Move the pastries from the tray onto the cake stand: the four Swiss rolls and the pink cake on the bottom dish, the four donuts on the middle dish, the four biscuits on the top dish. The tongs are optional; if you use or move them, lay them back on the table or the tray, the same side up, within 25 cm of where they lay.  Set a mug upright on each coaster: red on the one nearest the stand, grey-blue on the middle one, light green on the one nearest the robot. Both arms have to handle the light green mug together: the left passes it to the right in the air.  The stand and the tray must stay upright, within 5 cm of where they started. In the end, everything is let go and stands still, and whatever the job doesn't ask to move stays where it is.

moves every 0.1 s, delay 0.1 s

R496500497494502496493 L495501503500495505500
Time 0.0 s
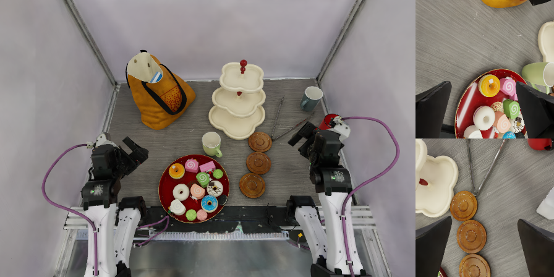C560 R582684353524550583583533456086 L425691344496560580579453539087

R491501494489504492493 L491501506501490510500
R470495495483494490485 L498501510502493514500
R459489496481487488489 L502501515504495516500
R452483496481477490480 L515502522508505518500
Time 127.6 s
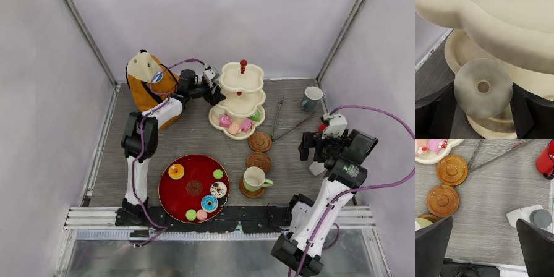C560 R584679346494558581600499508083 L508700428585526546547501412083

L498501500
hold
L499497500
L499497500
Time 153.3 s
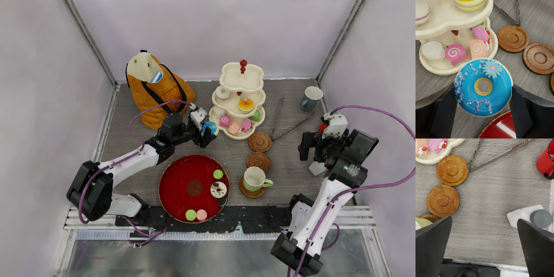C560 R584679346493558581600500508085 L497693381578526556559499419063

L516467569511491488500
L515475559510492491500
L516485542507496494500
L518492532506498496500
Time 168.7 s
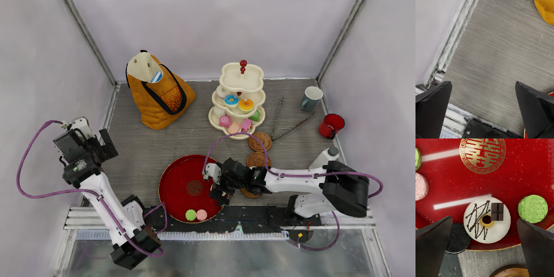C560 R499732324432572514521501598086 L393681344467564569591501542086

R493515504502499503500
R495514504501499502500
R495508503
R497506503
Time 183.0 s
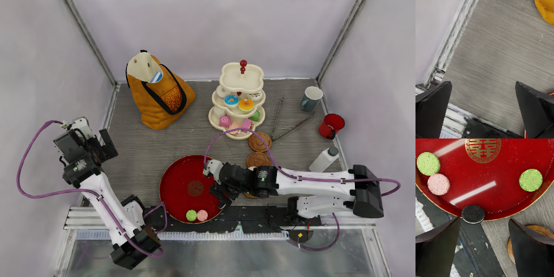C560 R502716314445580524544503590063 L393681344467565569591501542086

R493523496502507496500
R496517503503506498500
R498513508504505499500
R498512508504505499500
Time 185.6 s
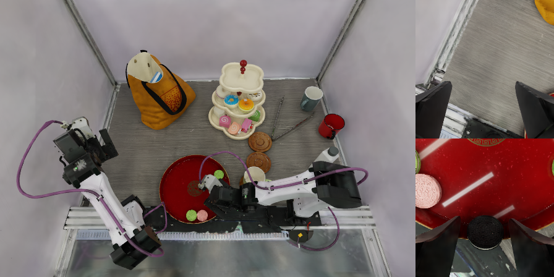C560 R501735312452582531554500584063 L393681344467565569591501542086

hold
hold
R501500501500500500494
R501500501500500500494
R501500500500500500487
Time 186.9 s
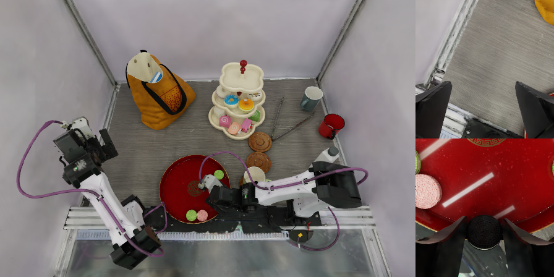C560 R501735312452582531554500584045 L393681344467565569591501542086

R500500500500500500504
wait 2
R503493500500500499500
R507487499500500497500
R508480499500500497500
R507473500500500497500
R504463501
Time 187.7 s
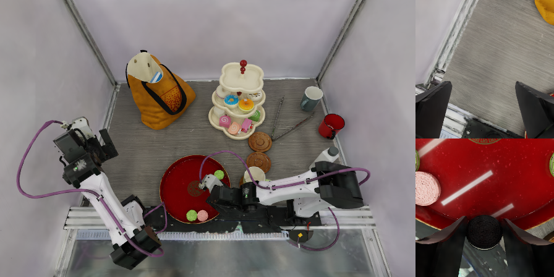C560 R503733311454584531554499584045 L393681344467565569591501542086

R502456501500499499500
R503453506501498501500
R506454512502496501500
R514452528503495503500
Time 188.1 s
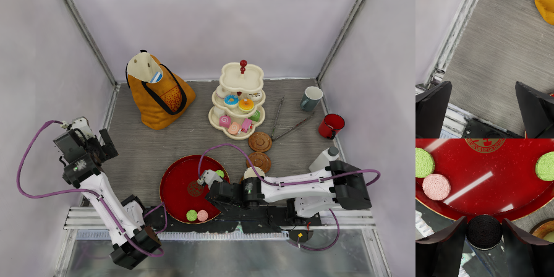C560 R502720313452582531554499584045 L393681344467565569591501542086

R518446541504495504500
R520441552505495507500
R518438555506494510500
R518441557506492510500
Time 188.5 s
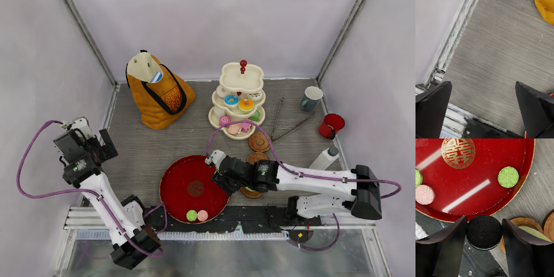C560 R508705330448577537557499582045 L393681344467565569591501542086

R519444557506492510500
R518444557507492510500
R516444556507491511500
R515446557507491511500
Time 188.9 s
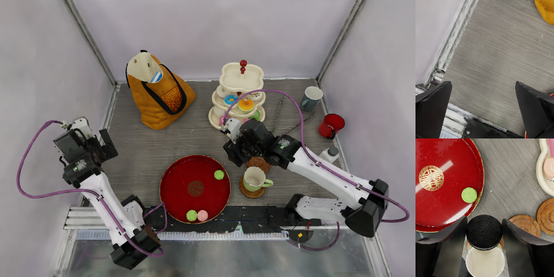C560 R517688352442568545561499579045 L393681344467565569591501542086

R514449558507492511500
R515450559507493511500
R514449559508493511500
R514449561509493512500
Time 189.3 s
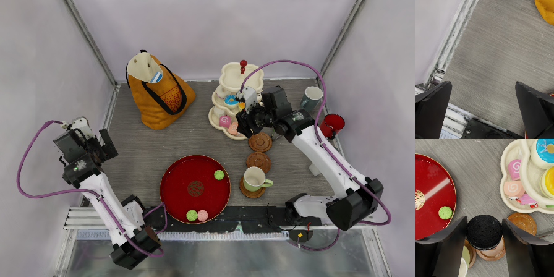C560 R525675374438560551564500577045 L393681344467565569591501542086

R515450562509494512500
R516454564509494512500
R516456566509495512500
R517461568509495511500
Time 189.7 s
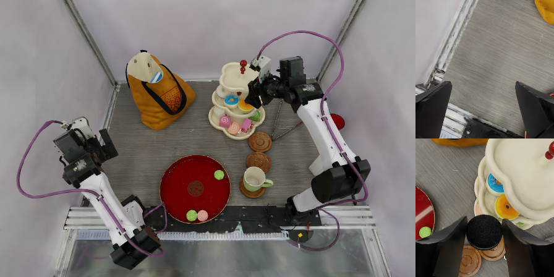C560 R533662398434549557566500575045 L393681344467565569591501542086

R517465569509496511500
R518473568509497510500
R518480566509498510500
R514487556509498508500
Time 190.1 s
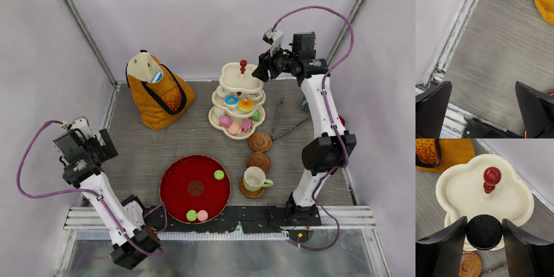C560 R542657423433540562568500573045 L393681344467565569591501542086

R510490548509499507500
R500496530507498506500
R492499517505497505500
R491495507504496504500
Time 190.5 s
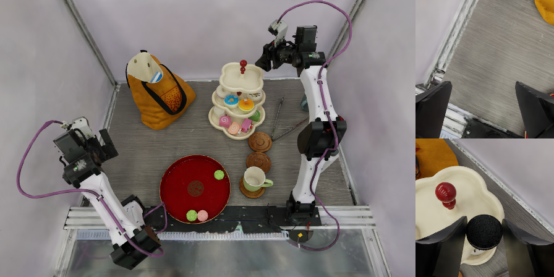C560 R545660435433535565570500572045 L393681344467565569591501542086

R492494503503496503500
R494496501502497503500
R494496500502497503500
R494496500502497503500
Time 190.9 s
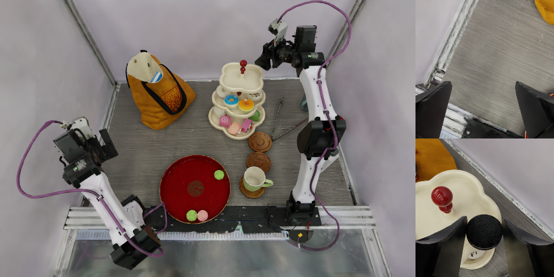C560 R545660436433534566570499572045 L393681344467565569591501542086

R494495499501497502500
R495494499501497502500
R496495499501497502500
R497495499
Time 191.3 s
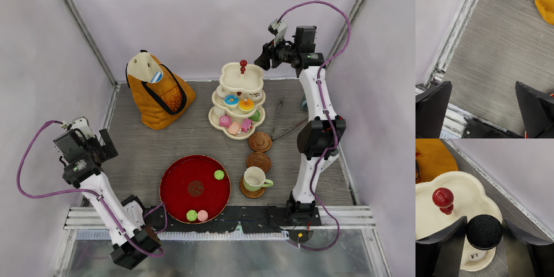C560 R544659436431532565568500573045 L393681344467565569591501542086

R498496500
R499496501
R500498501
hold
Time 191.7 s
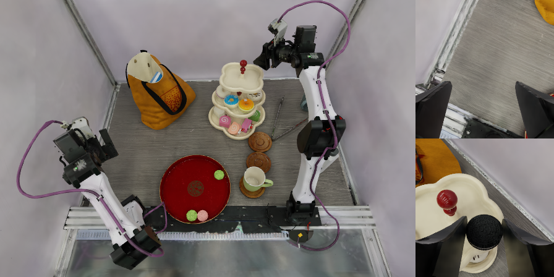C560 R543658436430531564567500574045 L393681344467565569591501542086

hold
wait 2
R496507506501501499500
R492513511502502499500
R488521515
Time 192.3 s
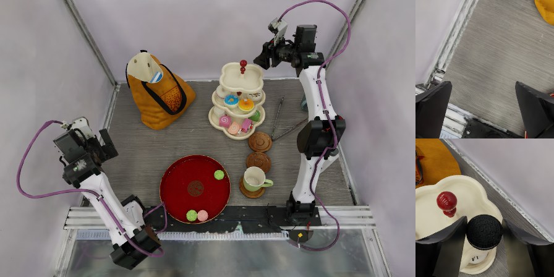C560 R543657437429529564567498574045 L393681344467565569591501542086

R485531516
R489534515
R493534513498503499500
R498531509498503499500
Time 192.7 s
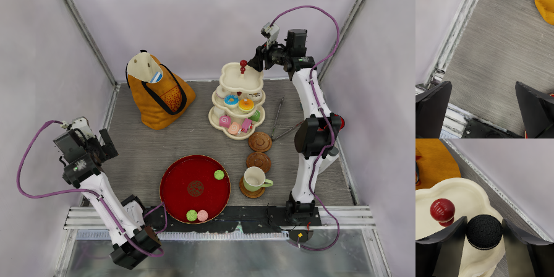C560 R538666440429530564566499575045 L393681344467565569591501542086

R501527505498503499500
R502520502498502499500
R502512501
R502503501
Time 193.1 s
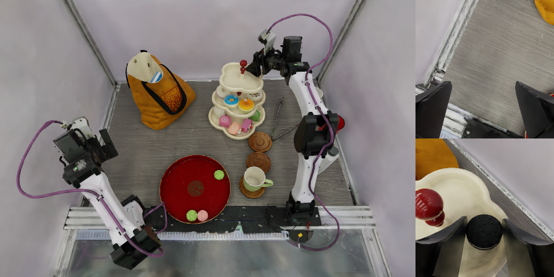C560 R537672441429531563567500575045 L393681344467565569591501542086

R502503501
R502504501499502499514
R502504500499502499512
R502504500499502499509
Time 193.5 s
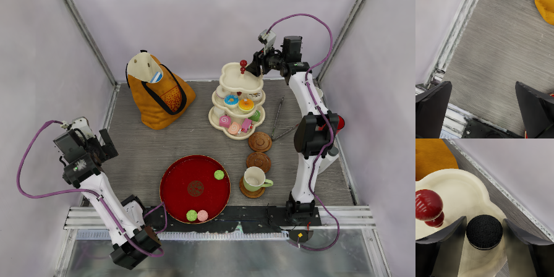C560 R538672441429531564567500574057 L393681344467565569591501542086

R501504500
R501502499
R500500499
hold
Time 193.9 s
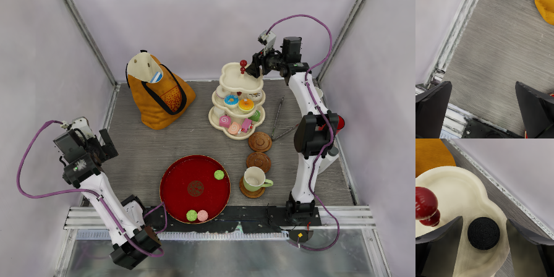C560 R538673441431532564568500573057 L393681344467565569591501542086

R499498499
R499497499
R499497499
R500497499
R500497499
R500497499
R500497499
R500497499
R500497499
R500497499
R500497499
R500497499
R505493493
R510489487499499500500
R515483481
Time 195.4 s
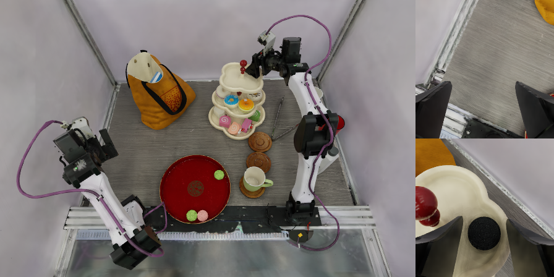C560 R538673441431533564568500573057 L393681344467565569591501542086

R518478476498498500500
R525472473
R529470471
R526471472500497498500
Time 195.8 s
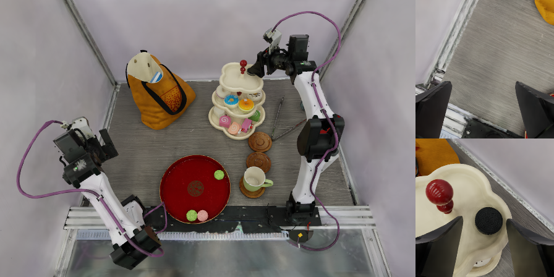C560 R544666434431534564569503573057 L393681344467565569591501542086

R522471472501496498500
R512480462500491496500
R505490452498486494500
R497502435496480491500
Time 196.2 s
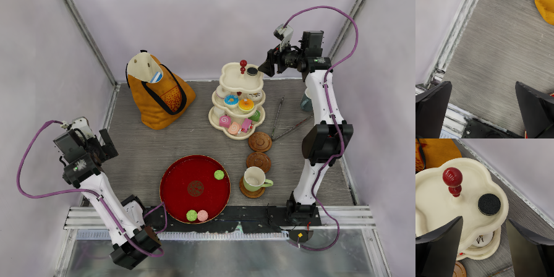C560 R548660424429537559564501577057 L393681344467565569591501542086

R491510422495476489500
R485519416495473488500
R480529415495471487500
R473539422495470487500
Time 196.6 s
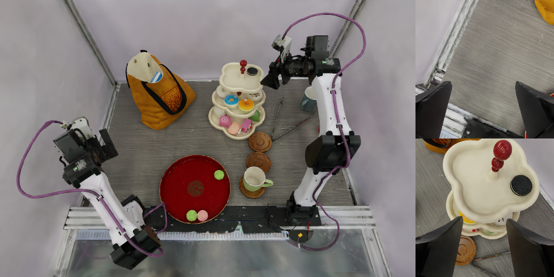C560 R546661405424547545550497587057 L393681344467565569591501542086

R468547428495470487500
R464553434496470488500
R465555440497472488500
R464557446500473487500
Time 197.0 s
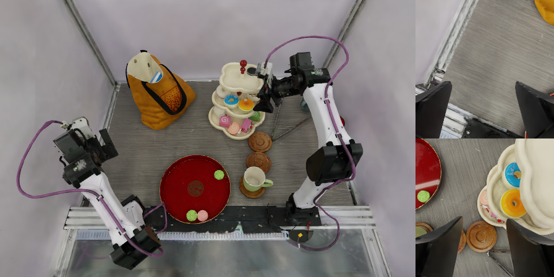C560 R534674384421558519522497598057 L393681344467565569591501542086

R464558450501474487500
R464560454503475487500
R463559459504476488500
R462560462506476488500
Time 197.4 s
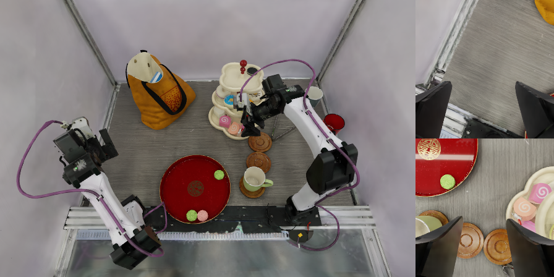C560 R520692366426568496494499600057 L393681344467565569591501542086

R461559463506477489500
R462560463506477490500
R462561463506478490500
R467559468504481490500
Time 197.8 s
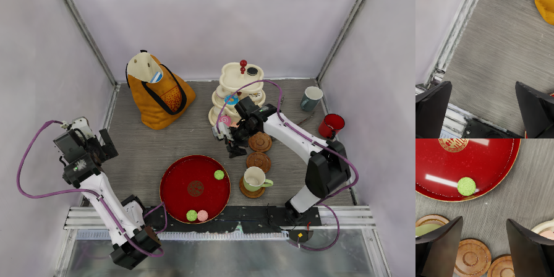C560 R507707351436575482469496595057 L393681344467565569591501542086

R472558471502483490500
R482548478500487491500
R490538482499490493500
R497526489499494495500
